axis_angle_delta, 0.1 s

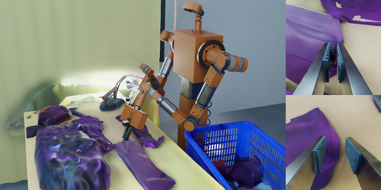R 371 -182 32, 49 -10 -86, -19 -98 0, 30. L 493 170 37, 44 15 -88, 30 -96 -1, 8. Camera 942 1678 850, -32 -88 -34, -94 34 0

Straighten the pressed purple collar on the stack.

right position: 0.0 0.0 0.0; gripper: 3.0
left position: 1.9 0.0 0.1; rotation: 0.00 0.02 1.00 2.5; gripper: 0.0
